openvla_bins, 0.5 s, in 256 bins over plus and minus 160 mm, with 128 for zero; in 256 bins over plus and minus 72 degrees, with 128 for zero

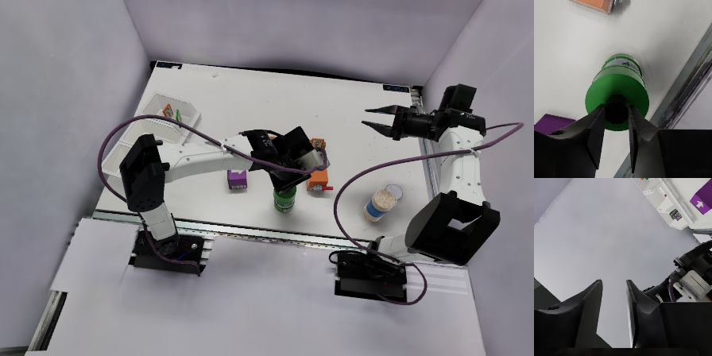R 263 -158 742, -76 -30 58, -14 94 30, 23. L 58 21 846, 41 29 87, 31 85 -43, 24. Camera 891, 2 -47 -88

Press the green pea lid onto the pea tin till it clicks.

128 128 128 128 128 128 72 128 128 128 128 128 128 0
